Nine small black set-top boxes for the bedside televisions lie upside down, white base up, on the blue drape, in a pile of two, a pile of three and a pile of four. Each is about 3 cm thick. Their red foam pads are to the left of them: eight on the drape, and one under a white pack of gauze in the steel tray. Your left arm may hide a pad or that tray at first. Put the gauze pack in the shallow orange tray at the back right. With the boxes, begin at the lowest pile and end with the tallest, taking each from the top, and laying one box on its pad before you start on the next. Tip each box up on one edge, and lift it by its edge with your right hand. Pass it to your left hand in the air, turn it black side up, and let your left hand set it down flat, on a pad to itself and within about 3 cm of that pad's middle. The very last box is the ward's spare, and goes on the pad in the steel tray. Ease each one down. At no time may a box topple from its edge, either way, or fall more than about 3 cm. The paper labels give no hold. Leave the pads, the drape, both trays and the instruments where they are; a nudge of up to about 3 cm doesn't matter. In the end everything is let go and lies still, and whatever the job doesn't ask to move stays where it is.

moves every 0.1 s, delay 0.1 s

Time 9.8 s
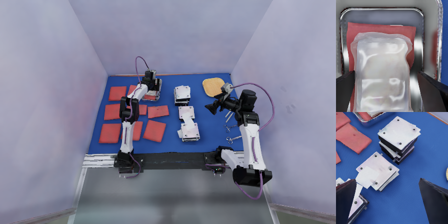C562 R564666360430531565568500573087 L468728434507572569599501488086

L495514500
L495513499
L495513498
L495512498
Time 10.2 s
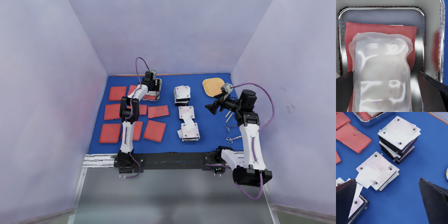C562 R564666360430531565568500573087 L468729434507572569599501488086

L495511498
L495510498
L495509498
L495506499
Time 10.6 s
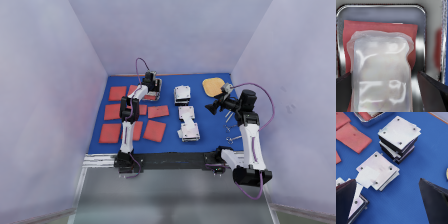C562 R564666360430531565568500573087 L468731433508572569599501488086

L496502501
L496501501
L497501500
hold
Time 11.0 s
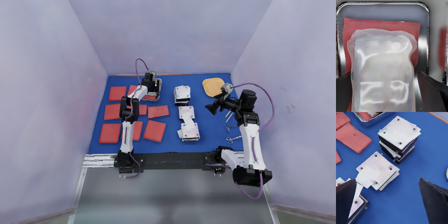C562 R564666360430531565568500573087 L467732434508572569599501488086

hold
hold
L500499500500500500486
L500497502501500500486
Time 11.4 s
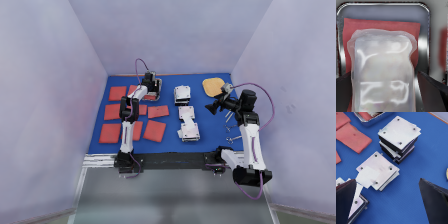C562 R564666360430531565568500573087 L467732434508572569599500488085

L500496502501499500472
L500495502501499500481
L500495503502499500471
L500494503502499499475
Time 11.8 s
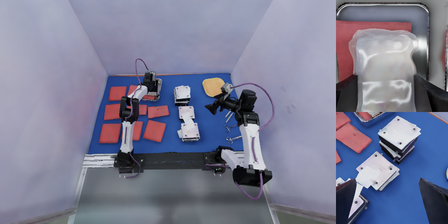C562 R564666360430531565568500573087 L467732434508572569599500488066

L500480505505499499475
L501466506507499498475
L501452506510499498490
L501437507513499497490
L501426507514499497490
L501429508514499497490
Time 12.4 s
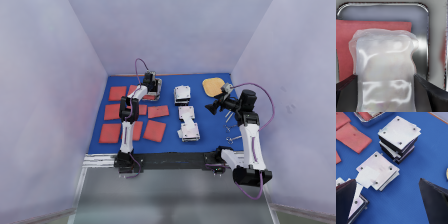C562 R564666360430531565568500573087 L467730434508571570599500488066

L503431505514506496490
L504438501512513495490
R499501500496500503500 L508441491511520494490
R498501501492501506500 L512440483511525493490
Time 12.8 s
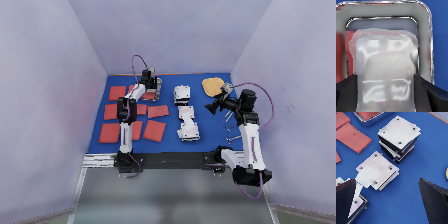C562 R564666360430531565568500573087 L468721434514567573599498483066

R493501502487503510495 L519439473512527493490
R487500503483504513495 L526436468513529492490
R487499501485503511500 L525441475513523493490
R483499503485503511500 L526444474513522494490
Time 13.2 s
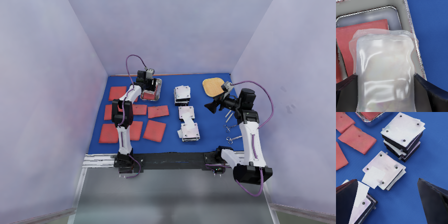C562 R563668361430533563570514570083 L470714425533564569592493462066

R481499505485504511500 L524448472513521494490
R480500506485505510500 L522454468511520495490
R478499508486505510493 L524453464510521494490
R477497511487506511493 L526450463511521494490
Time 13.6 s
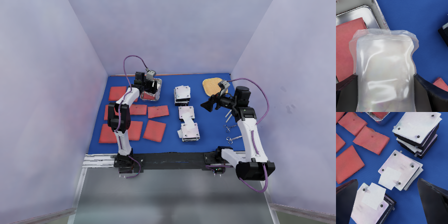C562 R557670361428537559569532565082 L474708417547560565584491447066

R476495512488506511495 L527452461511521494490
R473495514488507511500 L528454457511522494490
R471495515489507511500 L528456456510523493490
R471494516490507511500 L529459455509523494490
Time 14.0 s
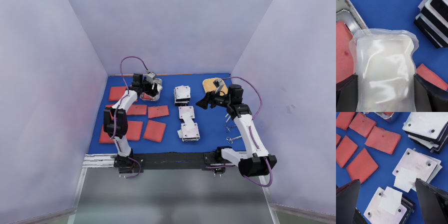C562 R549672363427540555568549555076 L478702406559555559575491434066

R470493517489507512494 L532461452509524494490
R469493518489508512494 L533464448508524494490
R469492517490507512495 L531468448506523494490
R467492517489507513500 L530469447506525494490
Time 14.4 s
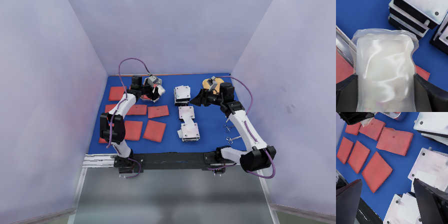C562 R540674365426542552565563543071 L484696396571549550561492421066

R466492517488507513500 L528470448506526494490
R470491516491507512500 L525474453505523495490
R470491515490507512494 L523476453504523494490
R473491514491507512494 L522477456504523494490
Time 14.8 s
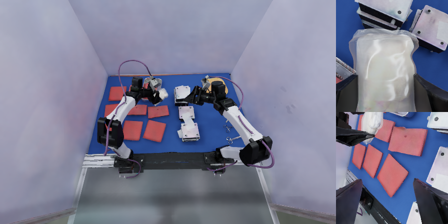C562 R531676368424543549561574529070 L489691385581545538546494411066

R474490514492506512495 L520479458504522495490
R480490512495505510500 L517480465503518495490
R483490510495505510500 L515481467503518495490
R484488509496504509500 L513480470503517495490
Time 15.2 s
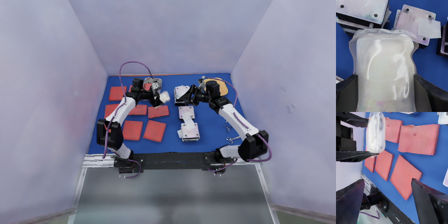C562 R525677370423543547556581516065 L493690379587542527532495405066

R484489508496504509500 L513480472503517495490
R484491508496503508500 L512479475503516495490
R485491507497503508500 L512477477503515495490
R488490507499502507500 L512477482503513495490
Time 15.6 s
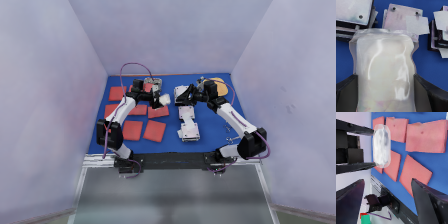C562 R521677370422542546551586507065 L494690374589541518522495403066

R488491506498502507495 L511479483503514495490
R488492506497503508495 L511482484502515495490
R489493505497502507500 L510485485501514495490
R491493505499502506500 L509487486500512495490
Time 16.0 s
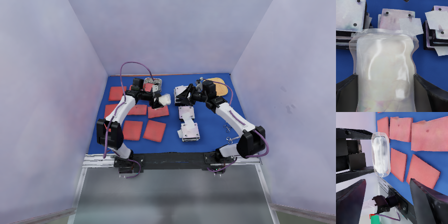C562 R519677371421541546547588500061 L495687373591539512513499401066

R493494504501501504500 L508487486499509496490
R494494503503500503500 L507485487499507496490
R494495502503500502500 L507484489499506496490
R495496502503499502500 L507484490499505496490
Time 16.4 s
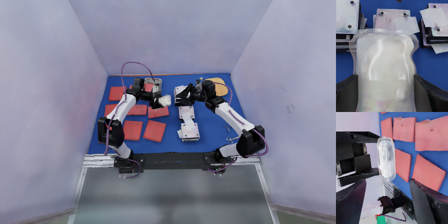C562 R518677372421540546544590498061 L495688372592539507508499400066

R496497502503500501500 L506486492499504496490
R498498502 L505491493499503497490
L504496494
L503498496
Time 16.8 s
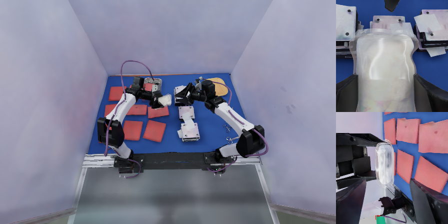C562 R517675372420538547543590500061 L496685370593536504505498400066

L501498499
R501502500
R501502500
R501502500
R501502499
R501502499
R501502499
R501502499
R501502499
R500502499
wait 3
R495504497498501499500 L506497498500500499490
R489506494497502498500 L512495495499502498490
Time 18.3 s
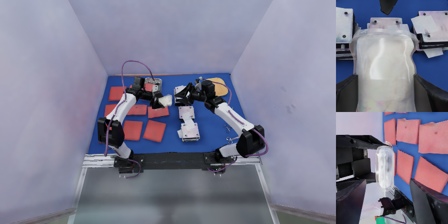C562 R517675372420538547543590500061 L497684369594535502504497400066

R484508490496503497489 L518492493498503497490
R482510489495504496489 L522490490497504496490
R488510492495504496476 L519490491497503496490
R494509496496505496483 L515491494498502496490
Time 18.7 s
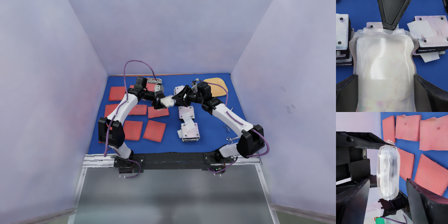C562 R511677369421540547545589499048 L501683367594534500501495400066

R499507500497504497471 L509492496499502497490
R500505501497503498482 L507494496499502497490
R499503500498502499470 L505495496
R499503499498502499481 L506495496
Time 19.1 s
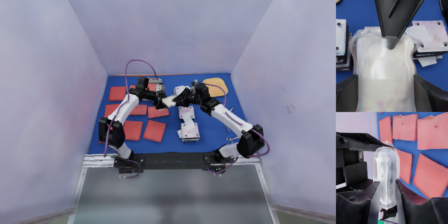C562 R510678368423543548547588497017 L503682367595533499501494400066

R500503499498502499485 L506495496500502498514
R501503499498502499485 L506495496500502498510
R502502500498501499485 L504494496500502498520
R503500499 L503494497500502498510
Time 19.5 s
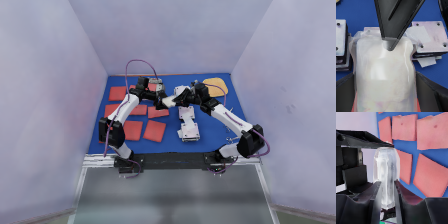C562 R510679368424543548547588496015 L504682367595532499501493400077

R512494500 L492489498500501498508
R519488499 L481485499
R529486509500503500490 L478486498
R536483518502506500490 L477489498
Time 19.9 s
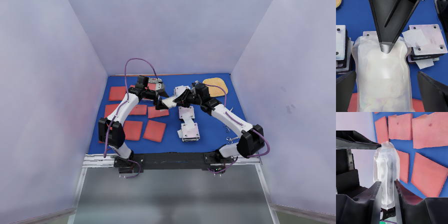C562 R513680369426546548549587492015 L503678367595530498499494400086

R535479521504506501490 L481497496
R532479525505506501490 L489503494497502501492
R529478527505506501490 L495507496498502500492
R529479531506507501490 L498509498498502500493
